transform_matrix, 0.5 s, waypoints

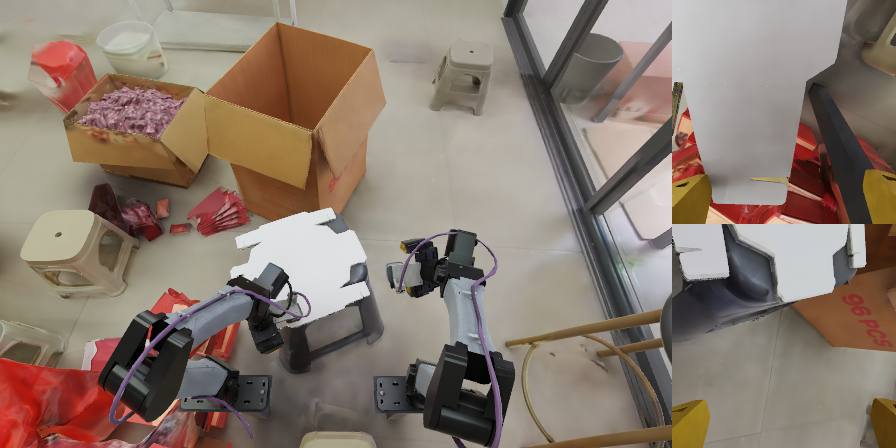R 287 -210 617, 52 45 -72, 76 13 63, 80. L 152 149 506, -1 0 -100, -90 -44 1, 77. Camera -113 -43 1435, 54 1 -84, 1 -100 -1
right matrix: -0.378 0.765 0.522 0.287 0.883 0.126 0.453 -0.210 0.280 0.632 -0.723 0.617; gripper: 0.080
left matrix: 0.437 -0.899 -0.007 0.152 -0.899 -0.437 0.003 0.149 -0.006 0.005 -1.000 0.506; gripper: 0.077

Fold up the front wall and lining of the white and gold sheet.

right matrix: -0.375 0.763 0.526 0.287 0.886 0.128 0.445 -0.211 0.273 0.633 -0.724 0.617
left matrix: 0.443 -0.897 0.001 0.155 -0.897 -0.443 0.002 0.148 -0.001 -0.002 -1.000 0.506; gripper: 0.093
